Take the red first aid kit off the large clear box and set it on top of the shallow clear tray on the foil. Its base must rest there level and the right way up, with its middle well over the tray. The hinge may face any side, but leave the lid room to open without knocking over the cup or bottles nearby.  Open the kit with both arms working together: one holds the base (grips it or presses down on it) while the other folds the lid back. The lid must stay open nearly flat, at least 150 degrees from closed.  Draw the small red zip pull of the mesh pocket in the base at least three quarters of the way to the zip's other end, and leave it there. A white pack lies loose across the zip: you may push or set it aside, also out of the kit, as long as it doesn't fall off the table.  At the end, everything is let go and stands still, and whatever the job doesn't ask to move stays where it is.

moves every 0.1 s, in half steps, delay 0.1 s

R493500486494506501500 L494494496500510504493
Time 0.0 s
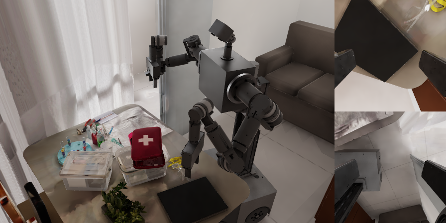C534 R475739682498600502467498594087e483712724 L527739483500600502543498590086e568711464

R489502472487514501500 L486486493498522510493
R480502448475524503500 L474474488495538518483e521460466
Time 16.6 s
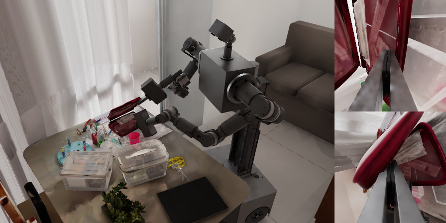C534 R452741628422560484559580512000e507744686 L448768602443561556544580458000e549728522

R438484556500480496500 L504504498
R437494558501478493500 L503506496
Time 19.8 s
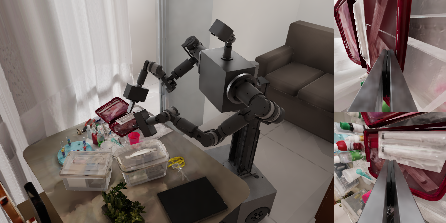C534 R440753620463585462559553560000e492732694 L448768602443561556543580458000e549728522

L501504497
L501504497
L501506497
L504506498
L504504498
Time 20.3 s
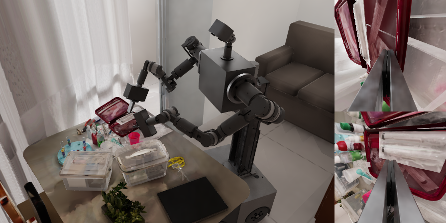C534 R440753620463585462559553560000e492732694 L448768602443561556543580458000e549728522

L501504497
L501506497
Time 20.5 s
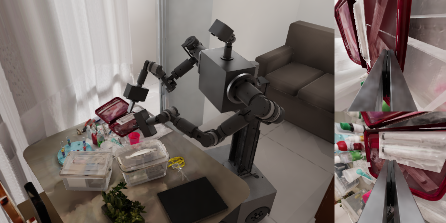C534 R440753620463585462559553560000e492732694 L448768602443561556543580458000e549728522

R490516502 L501504497
R481532507 L501504497
R477544513 L501506497
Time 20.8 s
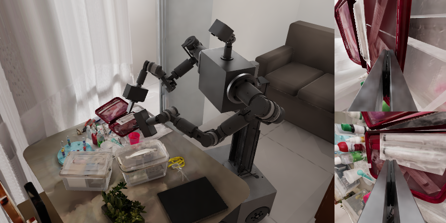C534 R438755620462584461559554560000e492733695 L448768602443561556543580458000e549728522

R475550514 L502504499
R486544509 L504504498
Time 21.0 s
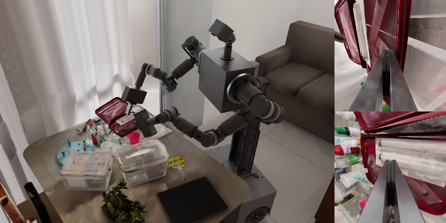C534 R436760621462584462559554560000e493734697 L448768602443561556543580458000e549728522

R498536505 L503506496
R513522514 L501506497
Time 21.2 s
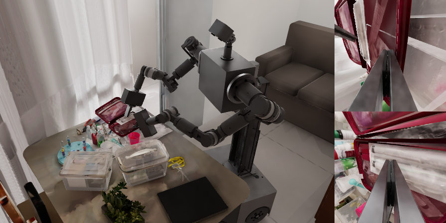C534 R434764622462584462560554560000e495736699 L448768602443561556543580458000e549728522

R526510523 L501504497
R532506512 L501504497
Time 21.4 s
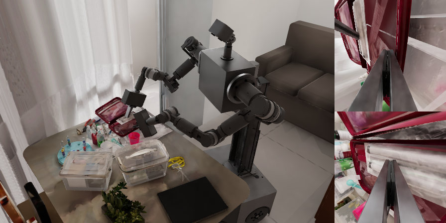C534 R436765624462584462559554560000e496737700 L448768602443561556543580457000e549728522

R533504495 L501504497
R534500482 L502504499
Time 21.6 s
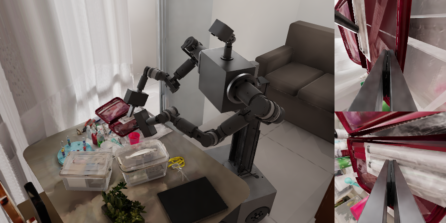C534 R439765624461584462559554560000e498739701 L448768602443561556543580457000e549728522

R535500475 L504506498
R536502472 L503506496
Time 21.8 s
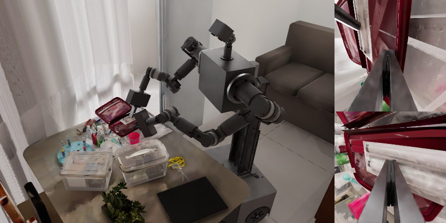C534 R442765622462584462559554560000e499739700 L448768602443561556543580457000e549728522

R534502473 L501504497
R517480479 L501504497
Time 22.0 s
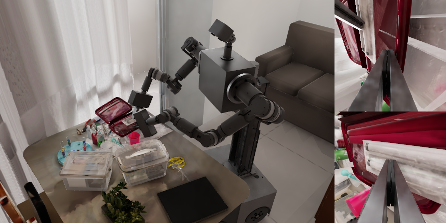C534 R446765620462584462559554560000e500740698 L449768602443561556543580458000e549728522

R502460486 L501506497
R470460483 L501504497
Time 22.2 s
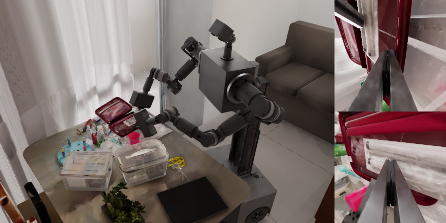C534 R448763618462585462559553560000e499739695 L448768602443561556543580458000e549728522

R446470479 L502504499
R428472474 L502506499
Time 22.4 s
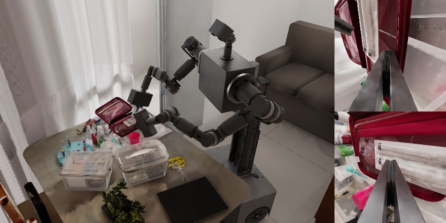C534 R444760616463585462560553560000e496736693 L448768602443561556543580458000e549728522

R418474472 L501504497
R437480479 L503504496
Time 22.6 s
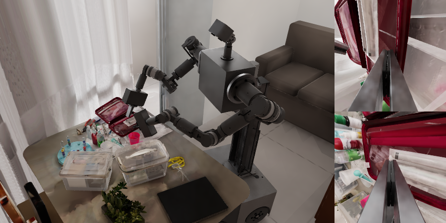C534 R436757613463585463560553560000e492732690 L448768602443561556543580458000e549728522

R460486486 L503506496
R481494493 L501506497
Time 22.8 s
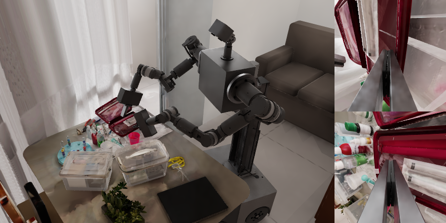C534 R430756612462585463560553560000e489728688 L448768602443561556543580458000e549728522

R494498496 L501504497
L502504499
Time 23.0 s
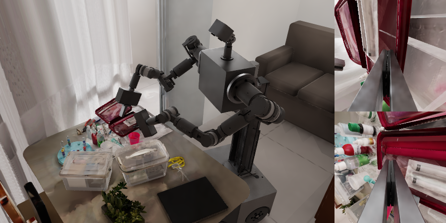C534 R428755611462585462560553560000e488727687 L448768602443561556543580458000e549728522

L502504499
L501506497
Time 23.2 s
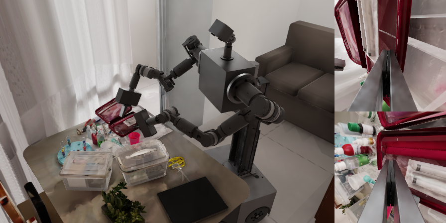C534 R428755611462585462560553560000e488727687 L448768602443561556543580458000e549728522

L503506496
L503504496
L501504497
L502504499
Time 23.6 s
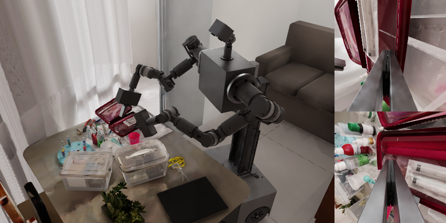C534 R428755611462585462560553560000e488727687 L448768602443561556543580458000e549728522

L501506497
L501504497
L502504499
L501506497
R486506493 L503504496
R471512485 L503504496
R449518471 L501506497
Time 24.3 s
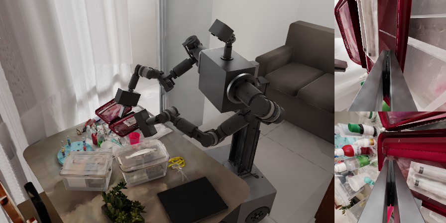C534 R426756610462585462560553560000e488726686 L448768602443561556543580458000e549728522

R433524461 L502506499
R446530465 L502504499
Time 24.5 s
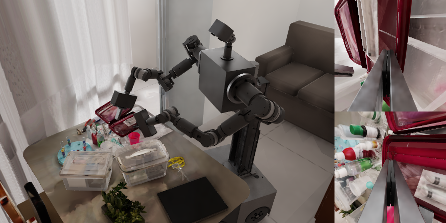C534 R420759606462585462560553560000e487723683 L448768602443561556543580458000e549728522

R461534474 L501504497
R482534486 L501504497
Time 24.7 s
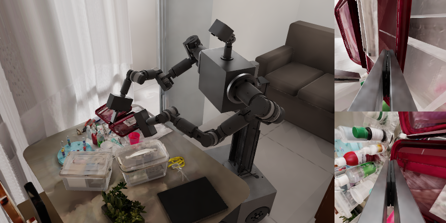C534 R415762603462585462560553560000e486721680 L448768602443561556543580458000e549728522

R497530495 L504504498
R509522509 L503506496
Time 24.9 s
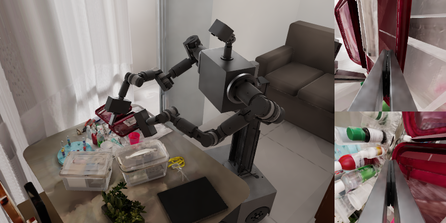C534 R413765602462585462560553560000e486721678 L448768602443561556543580458000e549728522

R519510518 L501506497
R528504531 L501504497
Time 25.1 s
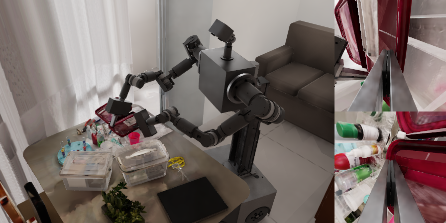C534 R415767603463585462559553560000e487723680 L449768602443561556543580458000e549728522

R536504539 L501504497
R540506543 L501506497
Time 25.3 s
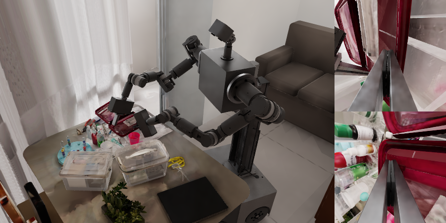C534 R418767606462584462559554560000e488726683 L448768602443561556543580458000e549728522

R541504545 L501506497
R542504547 L502504499
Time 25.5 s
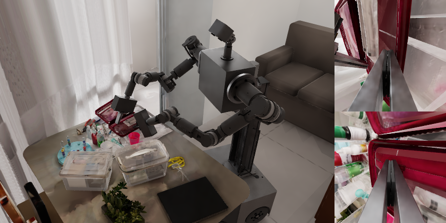C534 R422767611462584462559554560000e490729688 L448768602443561556543580458000e549728522

R544504546e527536534 L502504499
R544504546e529534533 L503504496
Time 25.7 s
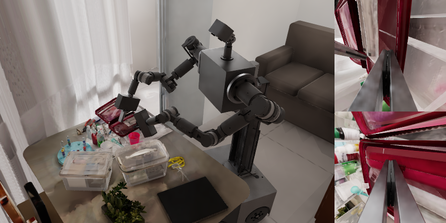C534 R427767615462584462559554560000e493733692 L448768602443561556543580458000e549728522

R544504546 L503504496
R542504547 L501506497
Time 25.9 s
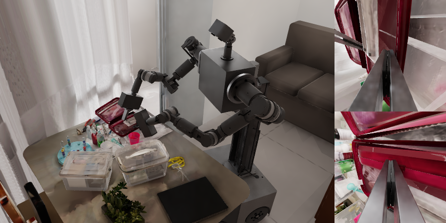C534 R431767620462584462559554560000e496736696 L449768602443561556543580458000e549728522

R542504547 L502506499
R536504539 L502504499
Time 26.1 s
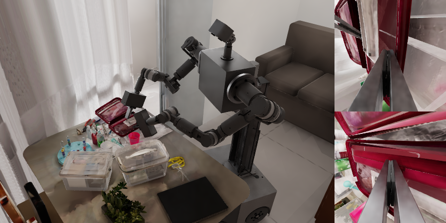C534 R436768624462584462559554560000e498739700 L448768602443561556543580458000e549728522

R527504529 L501504497
R512490512 L501504497
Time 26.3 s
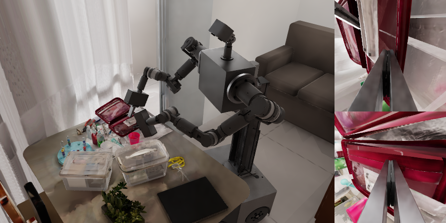C534 R439768628462584462559554560000e500740702 L448768602443561556543580458000e549728522

R500476500 L501504497
R506456499 L501504497
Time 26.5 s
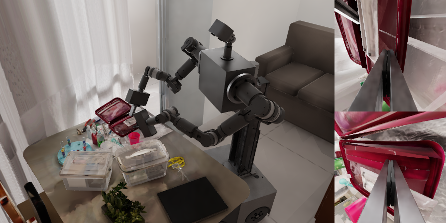C534 R440767629463585462560553560000e500740703 L448768602443561556543580458000e549728522

R519446502 L504504498
R531444505 L503506496
